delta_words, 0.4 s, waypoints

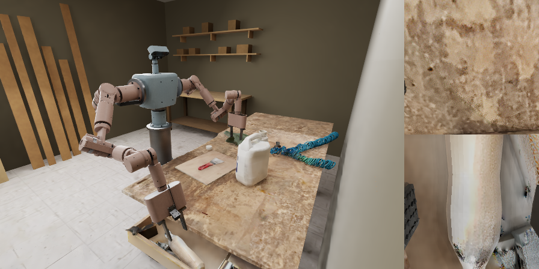R -99 637 625, 29 94 -20, -76 10 -64, 64. L 261 557 1470, 0 100 0, 68 0 -74, 82. Camera 662, 0 34 94, 100 0 0

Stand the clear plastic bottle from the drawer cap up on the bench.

R right 25 down 85 near 16 tipaway 0 open 1 L right 0 tipaway 0
